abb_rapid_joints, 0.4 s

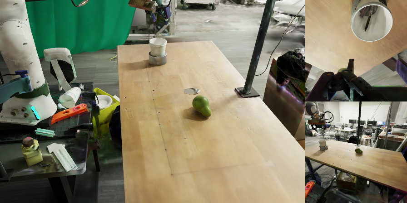R joints 22 4 8 -125 9 152 -23, 552 334 213, 30 28 -91, -71 71 -1, 68. Camera 403 -874 612, 7 81 -59, 100 -9 0
MoveAbsJ [22.1,3.6,8.2,-124.6,9.1,152.4,-22.7], vmax, fine, tool0;
g_MoveTo 68.4;

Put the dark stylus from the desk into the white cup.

MoveAbsJ [22.1,5.1,8.3,-122.7,9.1,151.3,-21.8], vmax, fine, tool0;
g_MoveTo 85.0;
